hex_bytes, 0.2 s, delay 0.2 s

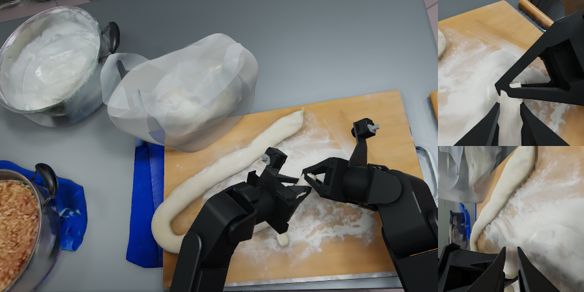R -18 683 219, -75 53 40, 59 81 2, 12. L -35 691 199, 68 61 41, 66 -26 -70, 19. Camera 747, -25 89 38, 96 27 0

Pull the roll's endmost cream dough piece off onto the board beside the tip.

8117E27FD75E80B56FE54800800800800800800D32
